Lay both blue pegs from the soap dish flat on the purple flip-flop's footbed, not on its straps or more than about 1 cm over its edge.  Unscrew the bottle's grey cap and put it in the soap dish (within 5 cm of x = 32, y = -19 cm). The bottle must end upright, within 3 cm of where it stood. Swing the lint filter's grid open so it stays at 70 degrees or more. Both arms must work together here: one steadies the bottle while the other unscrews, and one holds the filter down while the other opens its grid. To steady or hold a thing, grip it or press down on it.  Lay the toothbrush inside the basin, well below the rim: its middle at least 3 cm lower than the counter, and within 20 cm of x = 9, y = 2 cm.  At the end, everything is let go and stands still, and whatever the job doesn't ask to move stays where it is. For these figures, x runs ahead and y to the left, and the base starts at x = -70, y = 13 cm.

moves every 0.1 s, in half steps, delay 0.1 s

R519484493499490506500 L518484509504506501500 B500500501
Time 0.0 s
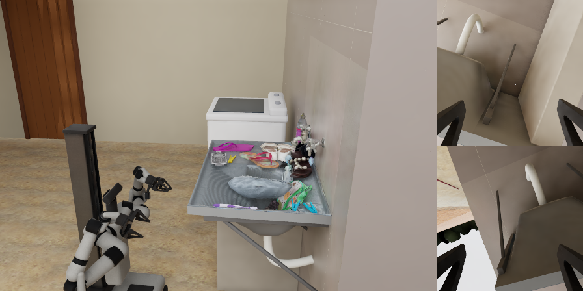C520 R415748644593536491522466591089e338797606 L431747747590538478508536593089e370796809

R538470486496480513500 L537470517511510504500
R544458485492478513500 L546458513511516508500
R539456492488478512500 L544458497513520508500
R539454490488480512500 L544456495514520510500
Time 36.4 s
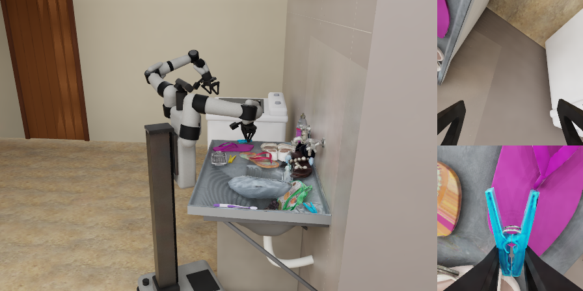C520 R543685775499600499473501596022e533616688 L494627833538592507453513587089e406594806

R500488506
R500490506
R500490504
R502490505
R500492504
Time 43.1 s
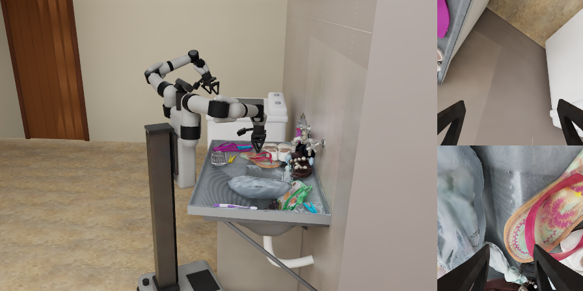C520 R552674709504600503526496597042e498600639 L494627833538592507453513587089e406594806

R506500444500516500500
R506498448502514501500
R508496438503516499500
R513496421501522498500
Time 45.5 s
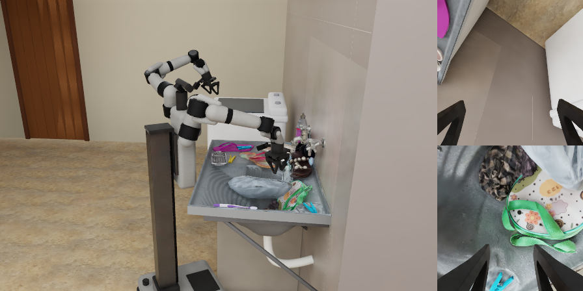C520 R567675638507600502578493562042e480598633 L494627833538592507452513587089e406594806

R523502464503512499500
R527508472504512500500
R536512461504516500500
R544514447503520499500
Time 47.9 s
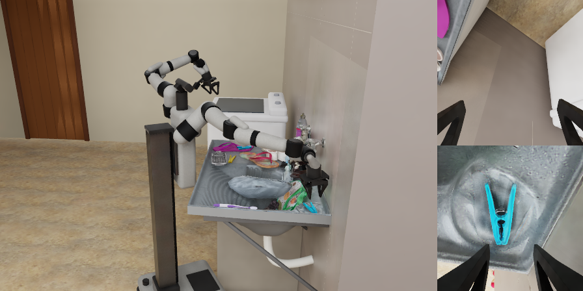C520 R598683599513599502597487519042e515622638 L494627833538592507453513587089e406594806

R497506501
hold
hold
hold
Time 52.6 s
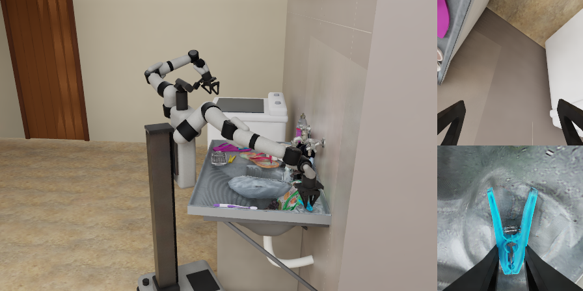C520 R589691603505600502597495524023e510619637 L494627833538592507453513587089e406594806

R472438542499490491490
R462462549500488496490
R477476529500492496490
R479474530500492494490
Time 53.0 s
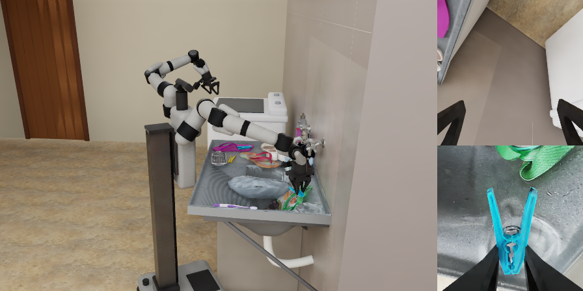C520 R583684612507600502595493531023e499607634 L494627833538592507453513587089e406594806

R469472543500490496490
R461468553500486496490
R480472528500492496490
R479474526500492496490
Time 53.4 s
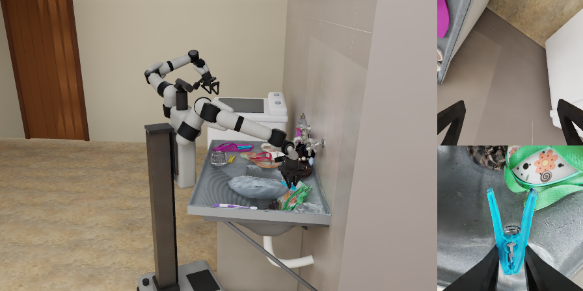C520 R577681623508600504591491540023e490602633 L494627833538592507453513587089e406594806

R468476541499488497490
R462474556499484497490
R480476533498492495490
R479480530498494495490e472474506
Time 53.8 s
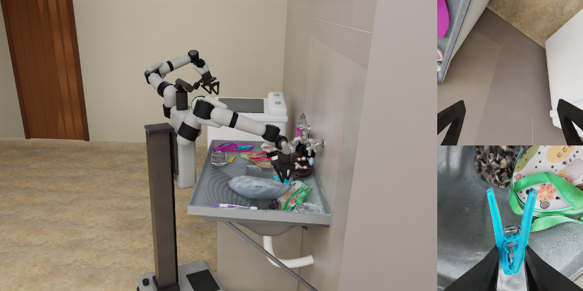C520 R571679632507600505587491548023e485599633 L494627833538592507453513587089e406594806

R474482543499490497490e471472507
R463488554500486500490
R474494532500492500490
R483488536501492498490
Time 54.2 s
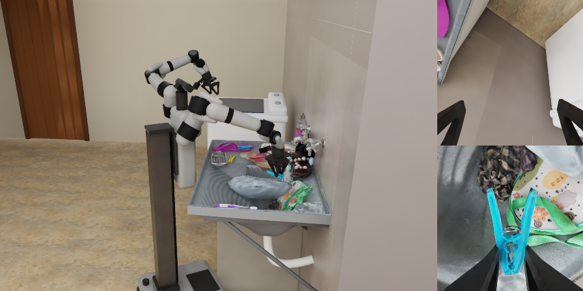C520 R564678643506600506583492556023e479595634 L494627833538592507453513587089e406594806

R485482548500488496490
R478480564500484496490
R484488539499490497490
R489488537499492497490
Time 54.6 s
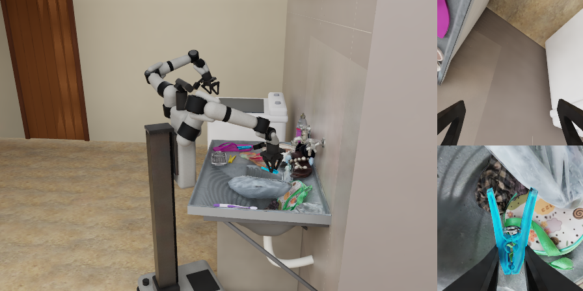C520 R561677653507599507577490562023e476594634 L494627833538592507453513587089e406594806

R488490549496488498490
R484490571499484497490
R492492544499490497490
R496492542499490497490
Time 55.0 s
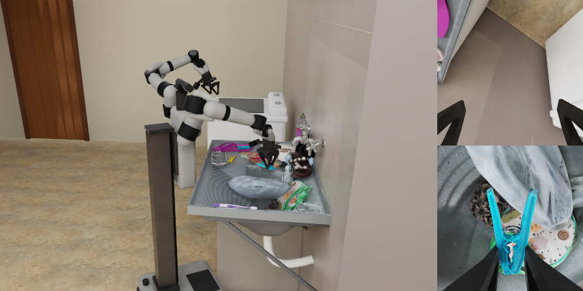C520 R557676664507599507571490569023e476594634 L494627833538592507453513587089e406594806

R495494554498488499490
R491492574501482498490
R495494550501488498490e510496502
R499490545500490496490
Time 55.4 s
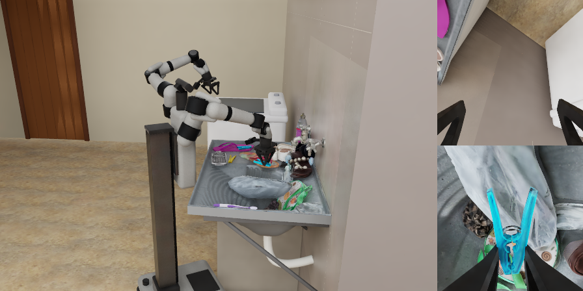C520 R556676674506600508566491575023e478595633 L494627833538592507453513587089e406594806

R495498554498490499490
R486502572499484502490
R492500551502488501490
R496496546501490498490
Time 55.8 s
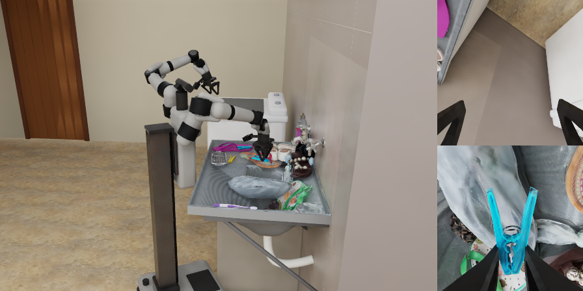C520 R554676687505599509557490581023e482596633 L494627833538592507453513587089e406594806

R496496557499488497490
R491496574499482497490
R492496551501488498490
R496496546500490500490
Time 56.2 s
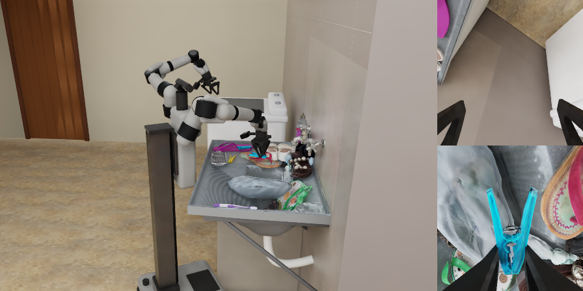C520 R552676698505599509550490586023e488599633 L494627833538592507453513587089e406594806

R496496557498488499490
R493498575501482498490
R492498551501488498490
R495498548501490498490
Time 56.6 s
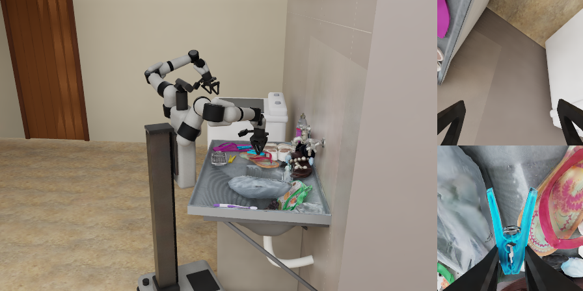C520 R551677710504599510543489590023e496604634 L494627833538592507453513587089e406594806

R496496557499486497490
R490496576500482500490
R492496551500488500490e532508522
R495498550501488498490e531502526
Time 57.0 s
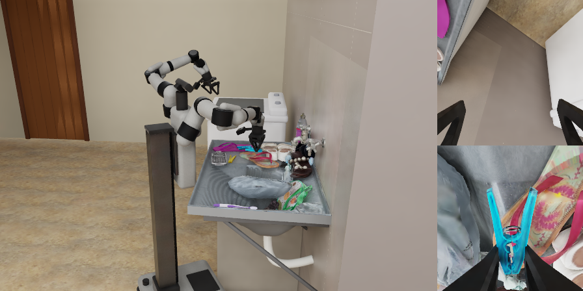C520 R548678721500600509535491593023e505608637 L494627833538592507453513587089e406594806

R503486562501486492490
R501480582503482493490
R495492550501488498490
R497492549501490498490
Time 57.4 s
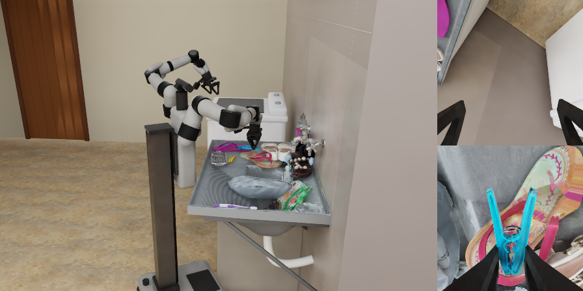C520 R546678733501599511525490596023e514612643 L494627833538592507453513587089e406594806

R501494556499488497490
R494494578502484496490
R494494552501490498490e528500537
R495494548501490498490e524496540
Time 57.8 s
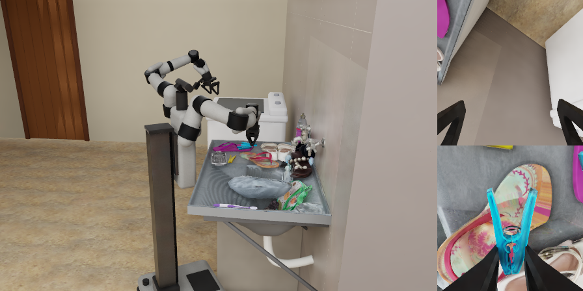C520 R545678744501599510517490598023e522616651 L494627833538592507453513587089e406594806

R499490560500486496490
R491488580502482496490
R493490553501488498490
R497494549501490498490
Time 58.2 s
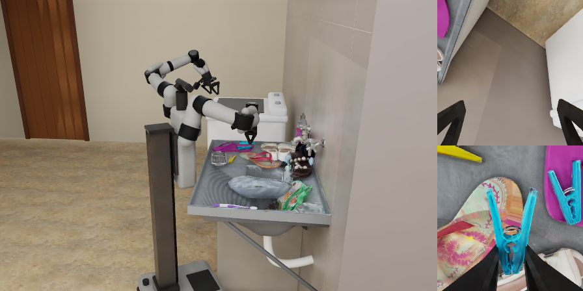C520 R543679754499599510509490599023e527619659 L494627833538592507453513587089e406594806

R500496558499488497490
R490494576501484498490
R489492554503486499490e513492547
R495500550502492496490e510488545
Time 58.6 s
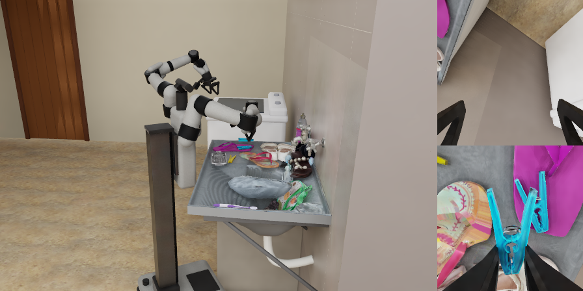C520 R542679767498599510500490599023e533622671 L494627833538592507453513587089e406594806

R501504556500494496490
R492502566501492498490
R490502550501494498490
R497504538
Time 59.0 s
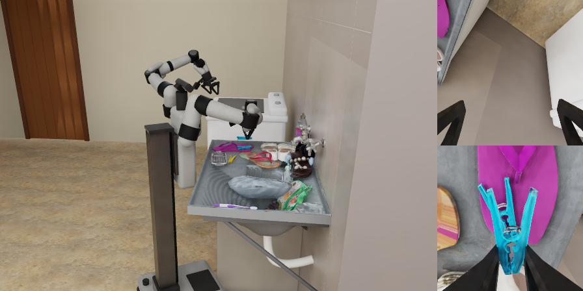C520 R541680778499599511496489599023e535623680 L494627833538592507453513587089e406594806

R500506530e499484534
R500506526e498478532
R502498522
R501490524
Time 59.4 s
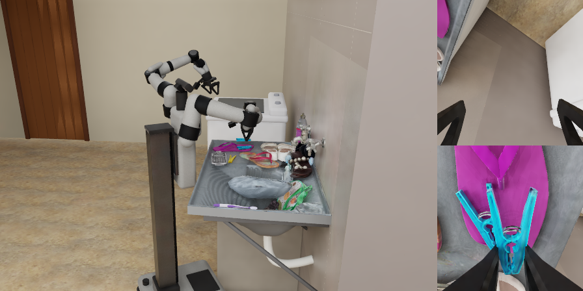C520 R541684782499600509496491600023e535623686 L494627833538592507453513587089e406594806

R501494518
R502496516
R503498514e496482516
R503498514e496478516
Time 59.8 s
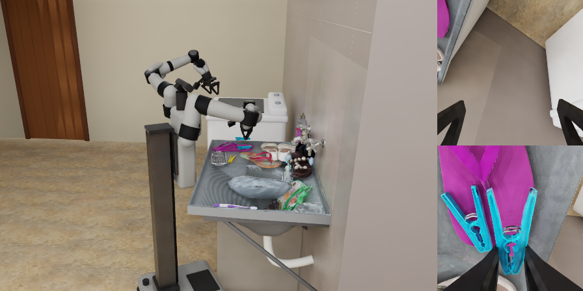C520 R540684785499599510496490599023e535623689 L494627833538592507453513587089e406594806

R504494512
R501492509
R501494503
R504494502
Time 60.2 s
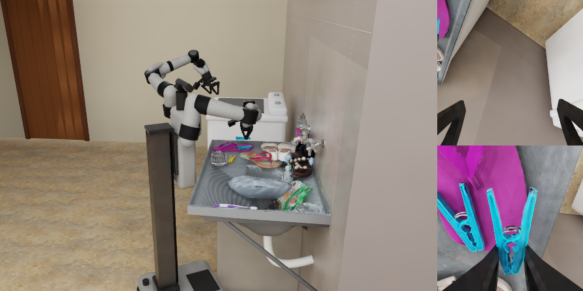C520 R540684787499600510496490599023e535621691 L494627833538592507453513587089e406594806

R502494501
R502494501
R502494501
R502494501
R503496499
hold
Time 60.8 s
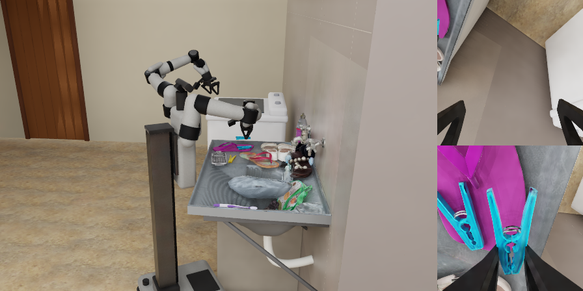C520 R541683787500599510496490599023e535621691 L494627833538592507453513587089e406594806

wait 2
R501516498
R501528498
R500534494500502500490
R503520499
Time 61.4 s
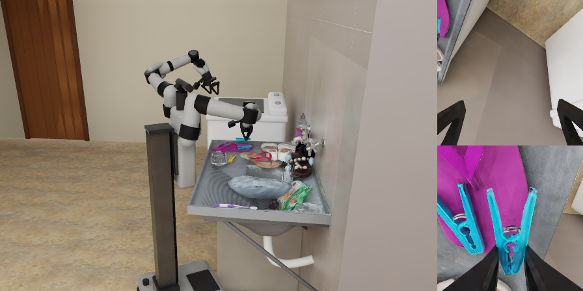C520 R541686787500599511496489599023e535622691 L494627833538592507453513587089e406594806

R501518498
R502516501
R501520498
R500518500
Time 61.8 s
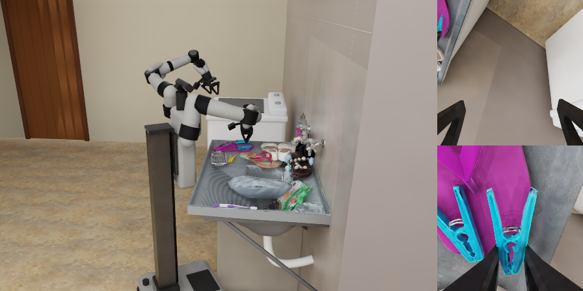C520 R541689786500599511497489599023e535623691 L494627833538592507453513587089e406594806

R500516500
R500516500
R500516500500502500490
R501512503
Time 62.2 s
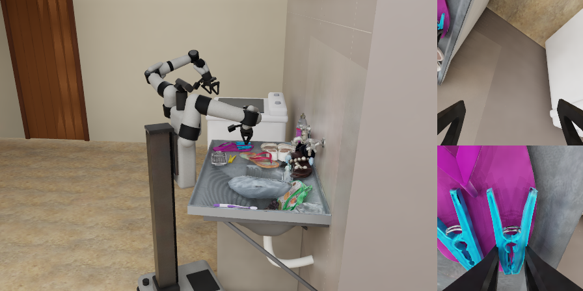C520 R541692786500599511497489599023e535624691 L494627833538592507453513587089e406594806

R501506503
hold
hold
hold
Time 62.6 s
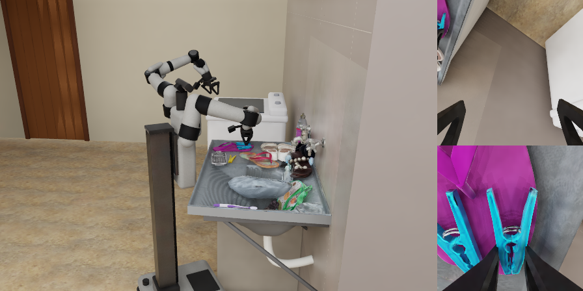C520 R541693786500599511498489599023e535625691 L494627833538592507453513587089e406594806

hold
hold
hold
hold
R500500500500500500516 L520506489502506494500
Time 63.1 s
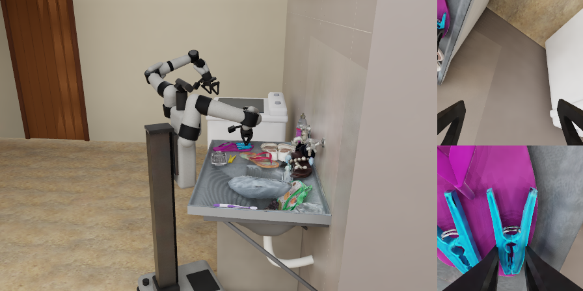C520 R541693786500599511498489599023e535625691 L494627833538592507453513587089e406594807

R500500500500500500516 L541512478505512489500
R500498500500500500512 L557518467506518485500
L561518467506518485500
L559518468506518485500
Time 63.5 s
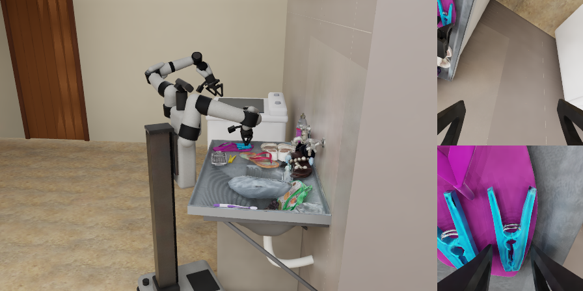C520 R541693786500599511498489599037e535625691 L505631828547588506463514592089e407595807

R499482497 L560516469509518484500
R500464496 L562518465509518484500
R500456494 L564518461507520483500
R503464497 L539510475504512491500
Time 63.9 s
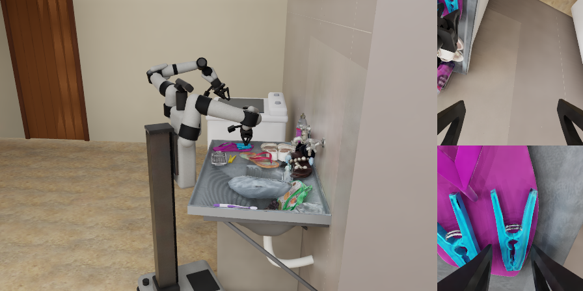C520 R540690786500599511498489599037e535624690 L517634822558581504476513596089e410595809

R505456493 L538512477504512491500
R503440486498500499500 L555512471508516486500
R510422487 L564520459509522484500
R508448492 L540514471504514491500
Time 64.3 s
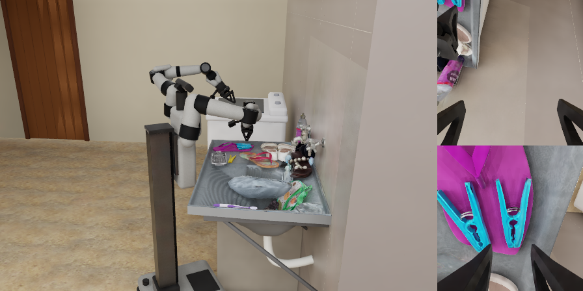C520 R542680785501599510499490599037e534619688 L526637817565576502486510599089e413596812

R519460484499504493500 L539512475504512491500
R532452474496506488500e485454483 L553512470506516485500
R543440470497508486500e481446479 L562518459507522483500
R529452482500506489500 L538514470504514491500
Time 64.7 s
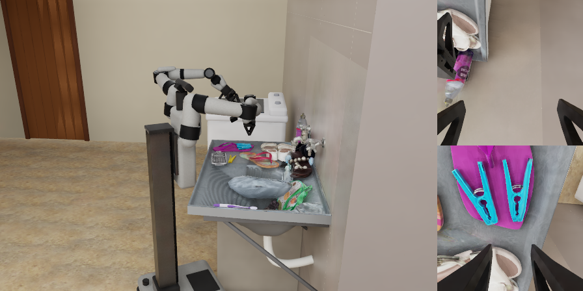C520 R547672781508599509501491600037e533613686 L536641813571570498496506600089e418598815

R533460479499506491500 L539510473504512491500
R541454474498508488500 L552510468506516485500
R552446469498510484500 L562518459506520485500
R539454479499506487500 L540518467503516493500
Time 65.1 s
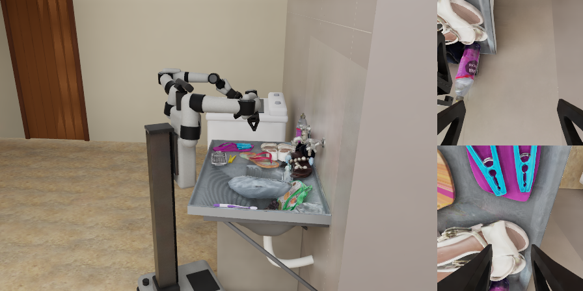C520 R554665777515598508506491599037e530607683 L545644808576564494505502600089e425600819

R538456477499506487500e480462490 L541510469505516489500
R545454471498508484500e477458488 L553510470507516483500
R553440470499510482500 L562518461504520484500
R534458480498506488500 L539518469501514492500
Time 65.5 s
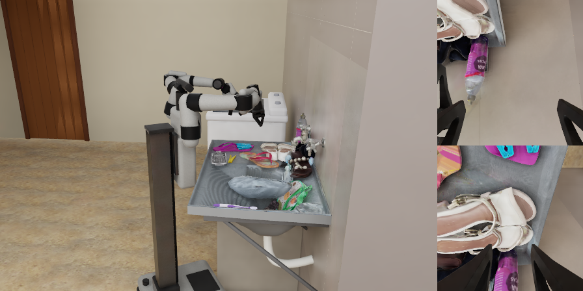C520 R563656773526596506510491599037e527602681 L555647802581558488517497599089e432605822

R535460478498506488500 L543510475505512489500
R544450473498506484500 L554510475506514485500
R554438468499510482500 L563516463504518484500
R538454477499506487500e478470495 L540518471502512490500
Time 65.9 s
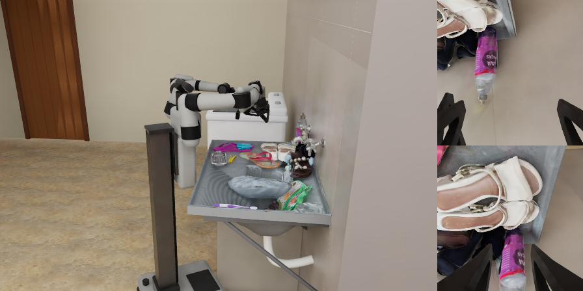C520 R571649768534594504515491598037e525599679 L564650796584551482526492596089e441611825

R538460481499506487500e480472500 L542512472503510493500
R546454482498508484500 L553510470504510491500
R554450479499510482500 L564512460504512491500
R536464487499506487500 L540518467502508496500
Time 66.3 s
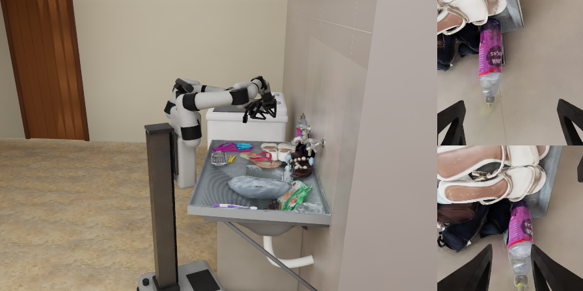C520 R580643764543590501520490598037e523595680 L573652792586547479530488595089e450618826

R537470500497506486500 L541510469500506496500
R556470506497508481500 L552512469502504494500
R565468510498510478500 L562516461502506494500
R540476508500506485500e496490526 L540516467
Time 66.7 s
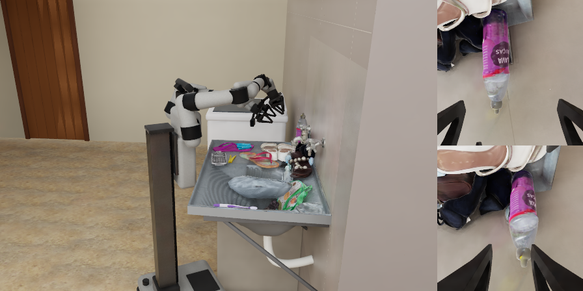C520 R591638763553585496525489596037e523595683 L583655785586544475534486593089e460624825

R535484515500506489500e498494532 L540512471
R544484518499508487500 L551514471
R545488521498506484500 L554512464
R530492521498504488500 L540512467
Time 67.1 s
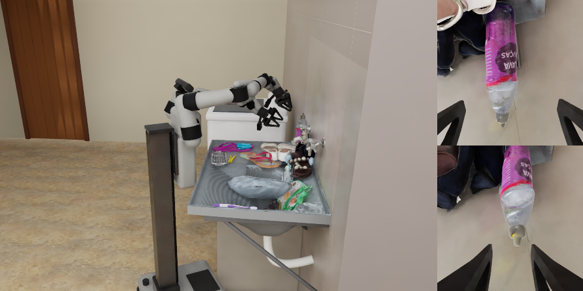C520 R602633765563577491529487595037e523595690 L593659778586543473536486592089e471631822

R512498512 L534506480
R502498505 L530504486
R499496502 L525506487e522492483
R499496502 L520506489e519488486
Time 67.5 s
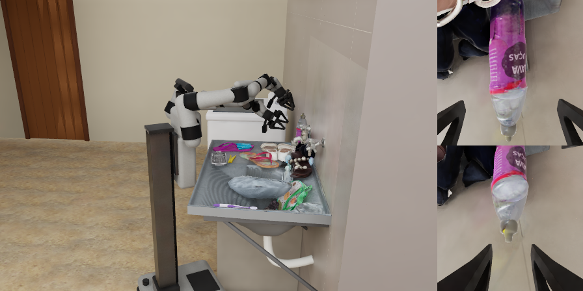C520 R604634767565576490530486594037e524596693 L599661774586544473536486592089e477633818

R499496502 L518500492
R499496502 L514496486
Re491488505 L514500488
Re490488504 L514500493
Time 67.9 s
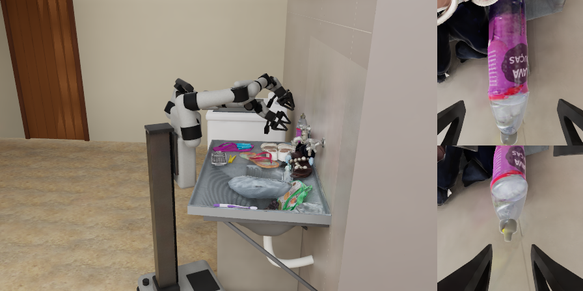C520 R604634767564576491530486594037e523596693 L601661773586544474536486592089e480632816

L514500493e511486489
R496494505 L511500494e508482490
R497494501 L506496496
L503494497
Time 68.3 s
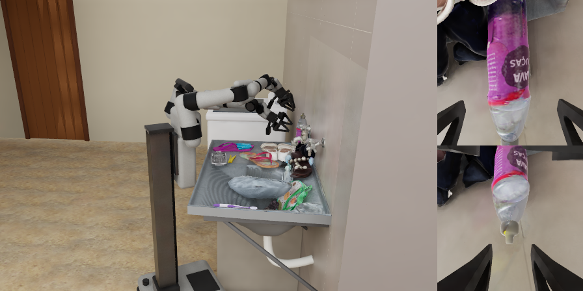C520 R604634766564576490530486594037e523595693 L603662772586544474535485592089e482631815

hold
hold
hold
hold
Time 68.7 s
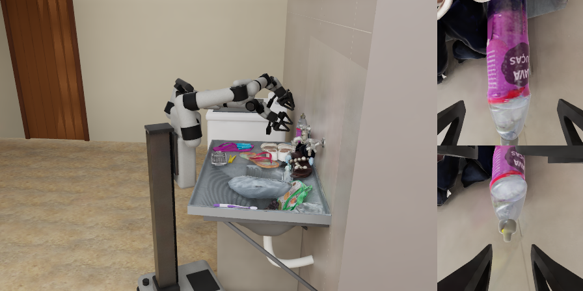C520 R604633767564576491530486594037e523595694 L603662772586544474535485592089e482631814

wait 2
R516506493501504503505 L514502493
R533512488503508503505 L527506487
R546522482504512506500 L541508478502502501500
R547530485503512508500 L544508477503502503500
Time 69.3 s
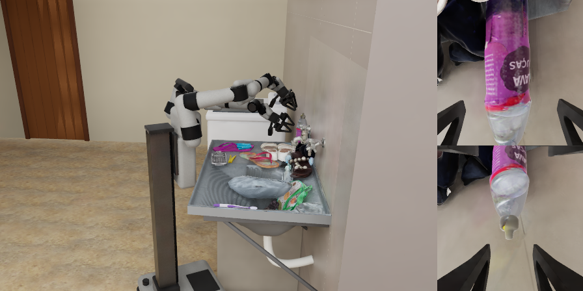C520 R609634765563577489535484592041e524596696 L608664771586544475534485593089e486631811

R532526490501508507500 L532504481e532484464
R519526497 L528498484e526480468
R518524499 L527500487
R515524500 L523510486
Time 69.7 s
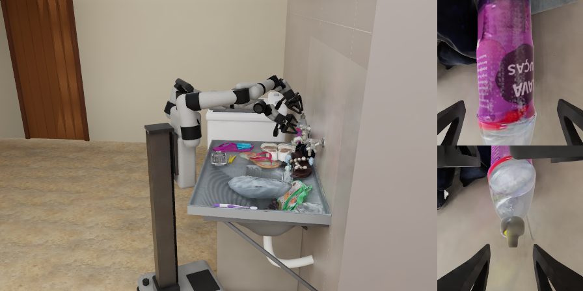C520 R615639763560579488539484591041e526599699 L615665768586545476534486593089e492630804

R512518496 L514506488
R510514496 L512506492e512484481
R509512499 L512504496e511480479
R509514499 L511502494
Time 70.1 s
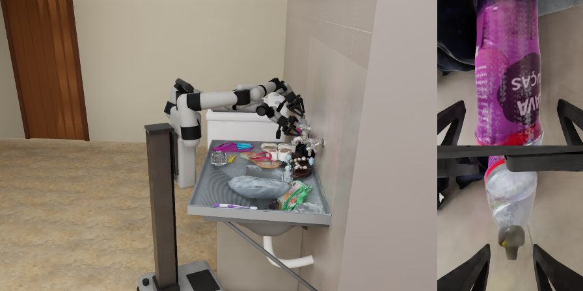C520 R617641763560579488539484591041e527601700 L618668768585546476534485593089e495630800

R510514498 L512496488
R508514497 L510500491
R508512497 L510504496
R507510499 L510500498e508486480
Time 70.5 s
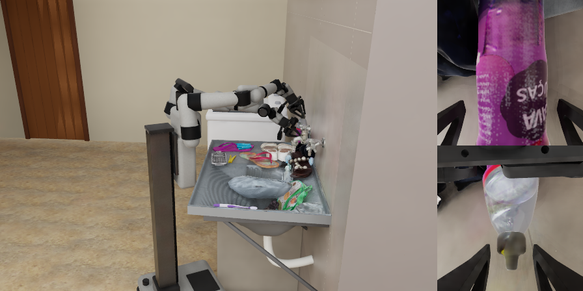C520 R618643762560579488539484591041e527602700 L620669766585546475535485593089e497629797

R504508500 L505498498e505484487
R502504501 L500494496
L499494493
L500494496
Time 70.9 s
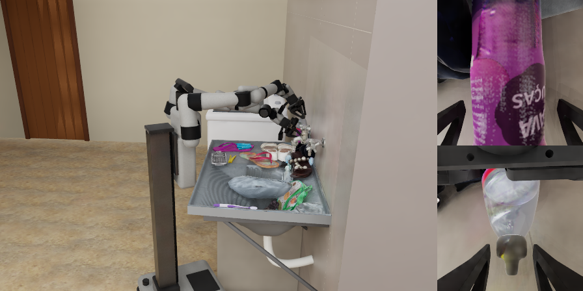C520 R619644762560579488539484591041e527603700 L621669766585546476535485593089e498627795

hold
hold
hold
hold
